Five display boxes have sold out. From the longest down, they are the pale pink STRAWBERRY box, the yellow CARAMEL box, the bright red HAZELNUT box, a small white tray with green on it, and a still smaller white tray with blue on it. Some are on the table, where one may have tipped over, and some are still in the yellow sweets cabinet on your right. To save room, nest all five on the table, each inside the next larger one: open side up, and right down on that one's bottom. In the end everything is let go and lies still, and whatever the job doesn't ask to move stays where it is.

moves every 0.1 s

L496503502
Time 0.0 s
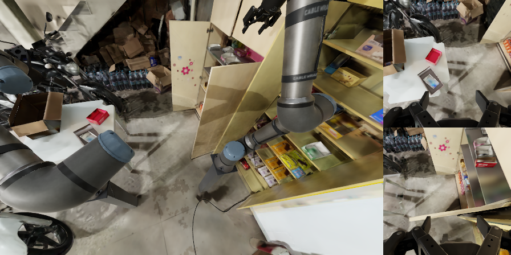C552 R576546438490589544598500522088 L339617387491588547598499520088

L487510507499497498500
L471522514497494496500
L454539523495489493500
L437558531492485491500
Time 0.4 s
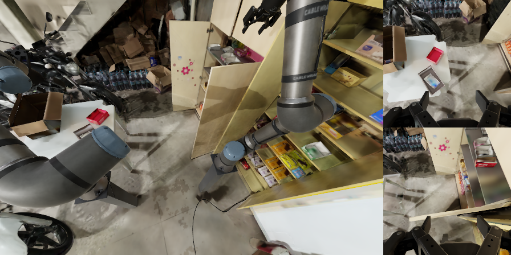C552 R576546438490589544598500522088 L333622390492589545597496524088

L425579538490481489500
L417601542489477487500
L435584533491482490500
L434600534490480490500
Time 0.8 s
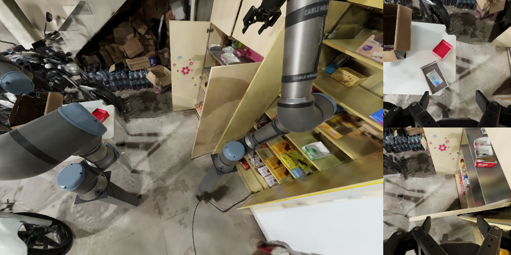C552 R576546438490589544598500522088 L315642399494593536591490541088

L436617532488478490500
L450597525490482492500
L451617524489479491500
L456634521488477491500
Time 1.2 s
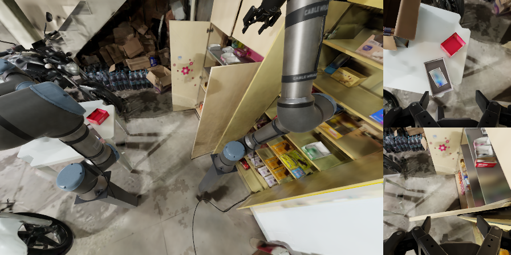C552 R576546438490589544598500522088 L302663405496596528583488554088

L467610515490481493500
L471626511488479493500
L478636506487478494500
L485609503490482496500
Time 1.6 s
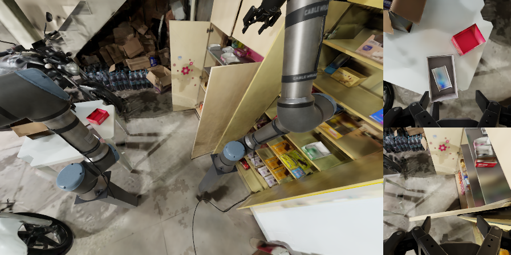C552 R576546438490589544598500522088 L293697409498599517570489571088

L491619498489481496500
L498620493489481496500
L503623488489481497500
L507617485489482497500
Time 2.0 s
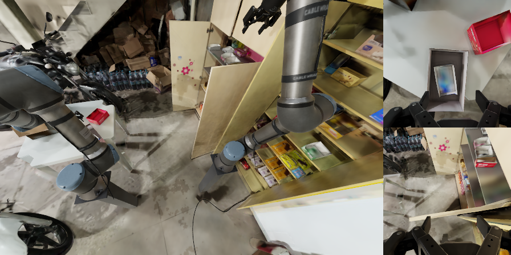C552 R576546438490589544598500522088 L292726409499600508558494581088

L509600484490484498500
L509575487493488499500
L507549490495492499500
L505528494497496500500
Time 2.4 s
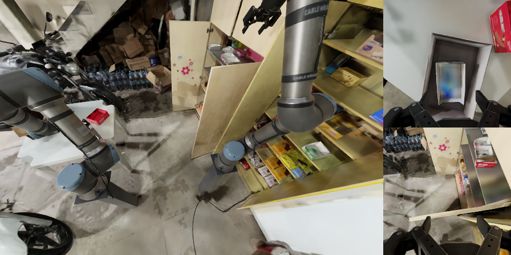C552 R576546438490589544598500522088 L293745405500600501548499588088

L503515497
L502507498
L501504499
L500502499
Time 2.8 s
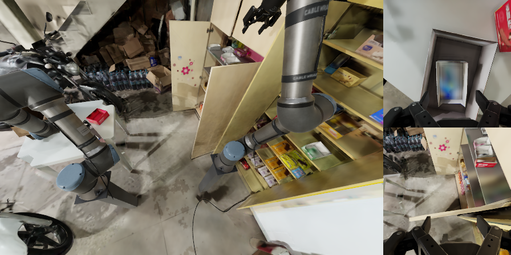C552 R576546438490589544598500522088 L294748405500600500548500588088

hold
hold
hold
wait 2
L501504500500500500460
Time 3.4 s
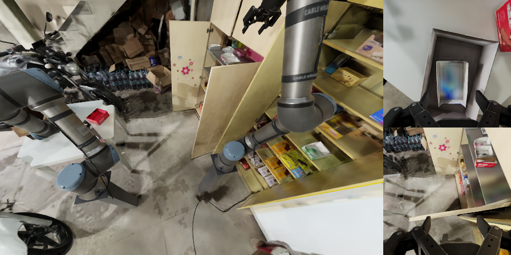C552 R576546438490589544598500522088 L294748405500600500547500588088

L502509500500500500460
L503513500500500500460
L503517500
L503518500500500500460
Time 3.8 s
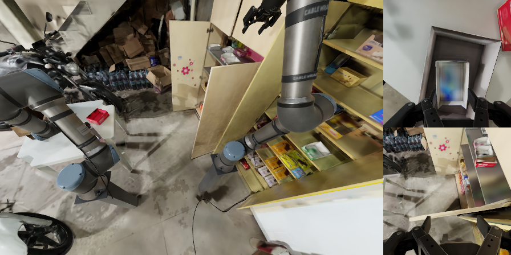C552 R576546438490589544598500522088 L294751405500600500547500588056

L503519500500500500461
L502520500500500500475
L502520500500500500477
L501520500500500500483
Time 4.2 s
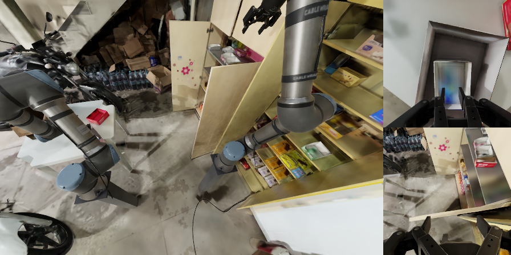C552 R576546438490589544598500522088 L295755405500600500547500588029

L501520500500500500495
L500520501
L500519501
L499517501
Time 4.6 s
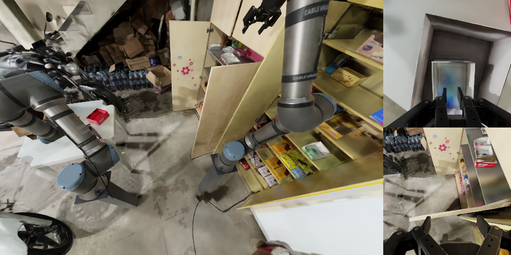C552 R576546438490589544598500522088 L295760404500600500547500588024

L499515501
L499511501500500500540
L499507501500500500540
L500504501500500500540
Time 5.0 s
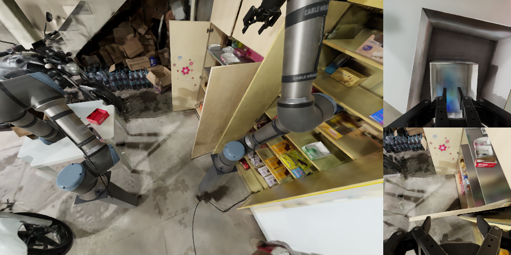C552 R576546438490589544598500522088 L295763404500600500547500588029

L500502501500500500540
L500500501500500500540
L500500501501500500540
L500500501501500500540
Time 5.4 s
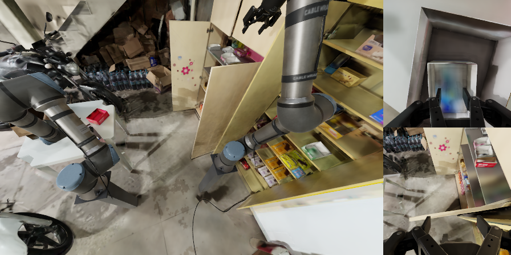C552 R576546438490589544598500522088 L295764405500600500547500588045

L500500501501500500540
L500495500500501500540
L500489499500501500540
L500484499500500500540
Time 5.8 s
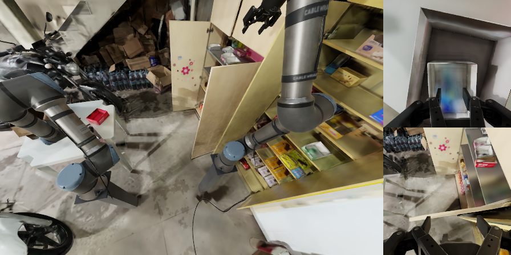C552 R576546438490589544598500522088 L295763405500600500548500588045

L500480500500500500540
L499478500500500500540
L499477500500500500540
L499477500500500500540
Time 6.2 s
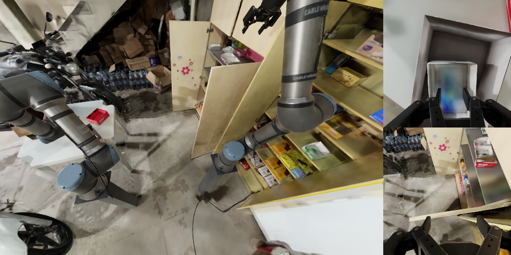C552 R576546438490589544598500522088 L295759405500600500548500588045

L500477500500500500540
L500477500500500500540
L500477500500500500540
L500477500500500500540
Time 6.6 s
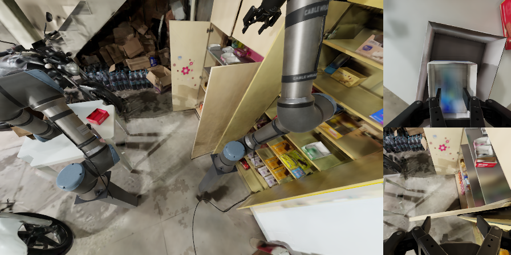C552 R576546438490589544598500522088 L295753405500600500548500588045

L500477500500500500540
L500476500500500500540
L500476500500500500540
L500476500500500500540
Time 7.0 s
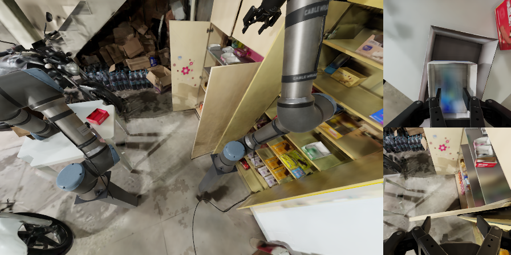C552 R576546438490589544598500522088 L295749405500600500548500588045

L500477500500500500540
L499482500500500500540
L499487500500500500540
L499492500500500500540
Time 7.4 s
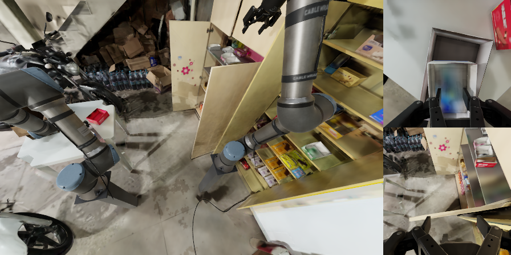C552 R576546438490589544598500522088 L295744405501600500548500588045

L499494500500500501540
L499496500500500501540
L499497500500500501540
L499499500500500500540
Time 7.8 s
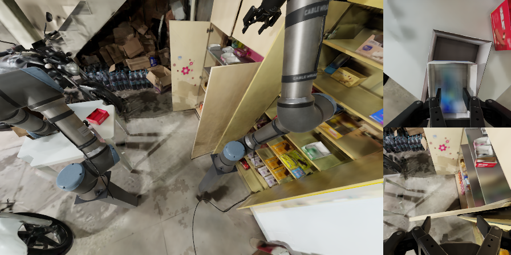C552 R576546438490589544598500522088 L295743405500600500548500588045

L500500500500500500540
L500501500500500500540
L500501500500500500540
L473501491500497500540
L415501465500489500540
L360501433500482501540
L373502436500483500540
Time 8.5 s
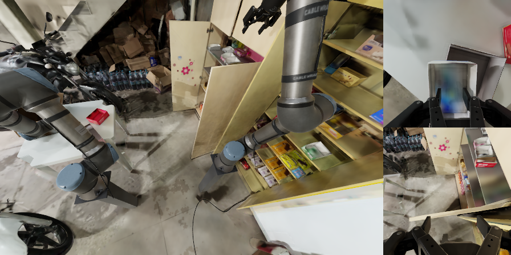C552 R576546438490589544598500522088 L279743399500600500541500591045

L404502448500487500540
L420502449500489500540
L448502464500493500540
L465502475500495500540
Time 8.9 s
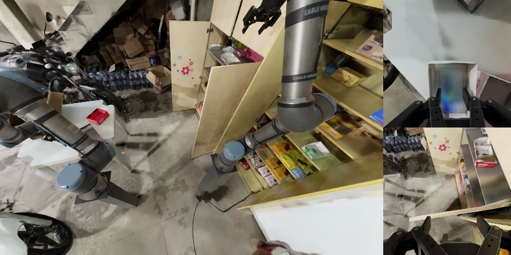C552 R576546438490589544598500522088 L259743387499600500532500595045

L480502485500497500540
L490502492500498500540
L495502496500499500540
L498502498500500500540
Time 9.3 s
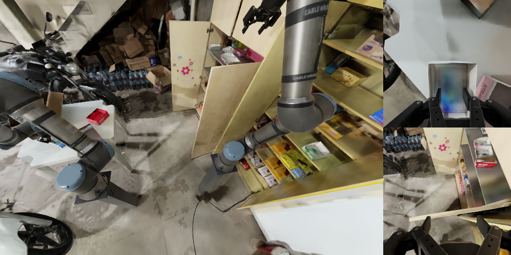C552 R576546438490589544598500522088 L254743384499600500530500595045

L499502499500500500540
L499501500500500500540
L500500500500500500540
L500500500500500500540
L501500500500500500540
L501500501500500500540
L501505501500500500540
L501511500500500500540
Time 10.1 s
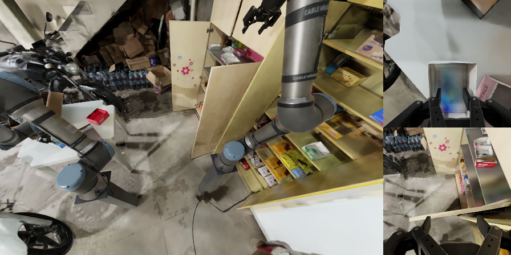C552 R576546438490589544598500522088 L253744383499600500530500595045

L501516500500500500540
L501520500500500500540
L501522500500500500540
L501523500500500500540
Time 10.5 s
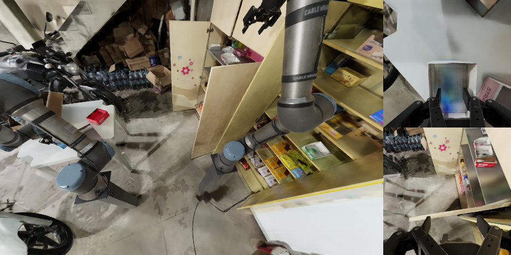C552 R576546438490589544598500522088 L253748384499600500530500595045

L501523500500500500540
L501523500500500500540
L501523500500500500540
L501523500500500500540
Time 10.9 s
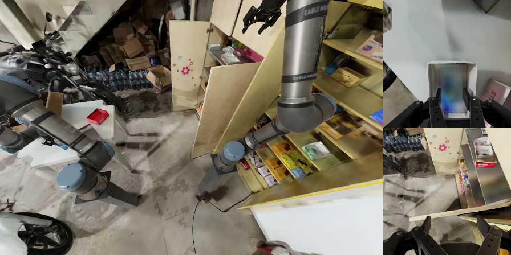C552 R576546438490589544598500522088 L253753384499600500530500595045

L501523500500500500540
L501523500500500500540
L500523500500500500540
L500523500500500500540
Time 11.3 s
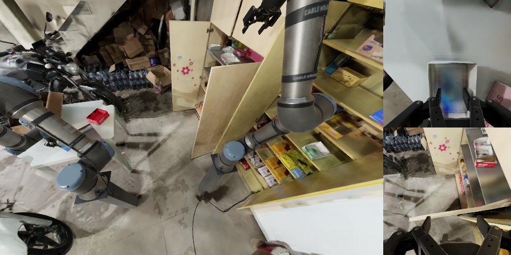C552 R576546438490589544598500522088 L254759383499600500530500595045

L500520500500500500540
L500518500500500500540
L500512500500500500479
L500508500500500500479
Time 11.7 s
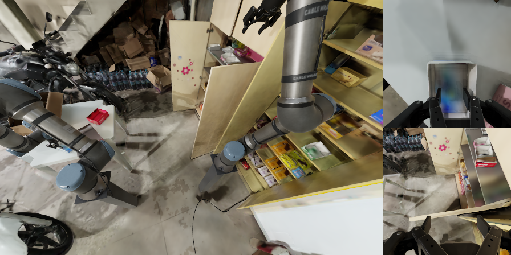C552 R576546438490589544598500522088 L254763383499600500530500595045

L500504501500500500479
hold
hold
hold
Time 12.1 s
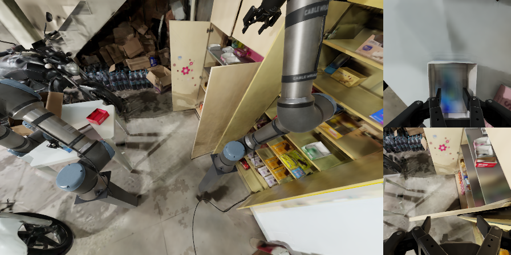C552 R576546438490589544598500522088 L254764383499600500530500595038

hold
L500500500500500500492
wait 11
L500494500
L500489500
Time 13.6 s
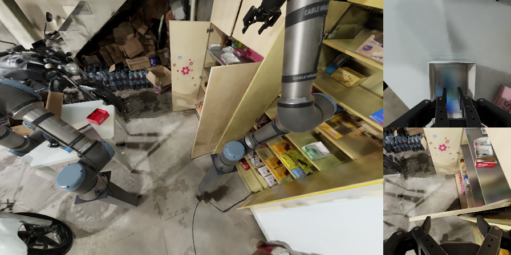C552 R576546438490589544598500522088 L254764384499600500530500595024

L500483500
L500479500
L500477500
L500477500
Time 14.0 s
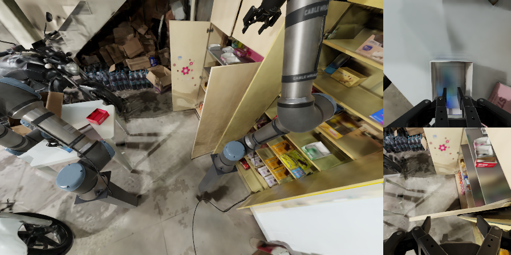C552 R576546438490589544598500522088 L254760383499600500530500595024

L500476500
L500476500
L500476500
L500476500
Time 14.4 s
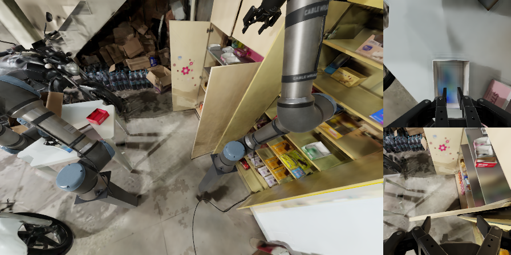C552 R576546438490589544598500522088 L254754383499600500530500595024

L499482500
L499487500
L499492500
L500495501
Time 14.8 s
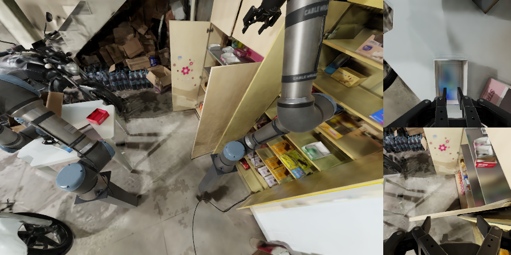C552 R576546438490589544598500522088 L254751383499600500530500595024

L500497501
L500498501
hold
hold
